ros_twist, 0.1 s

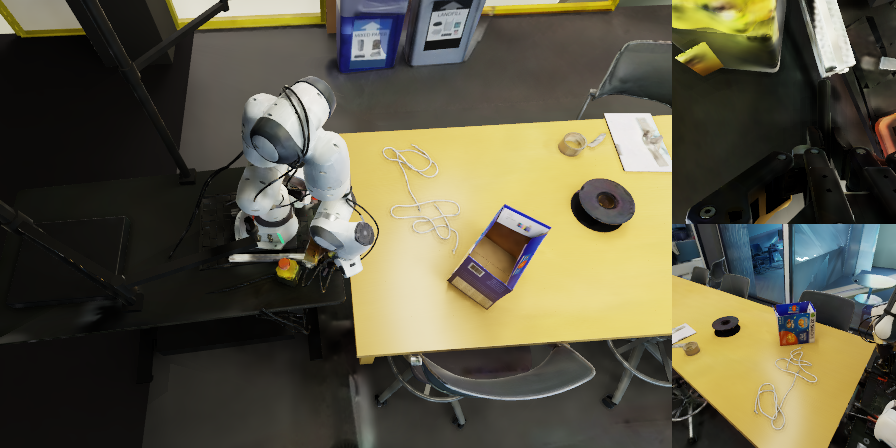R 137 -142 61, -39 14 -91, 34 94 -1, 9. Camera 148 -702 1449, 4 45 -89, 100 -8 0

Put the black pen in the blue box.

twist: {linear: {x: 0.003, y: -0.002, z: 0.097}, angular: {x: 0.00, y: 0.00, z: 0.00}}
gripper: {position: 0.000}
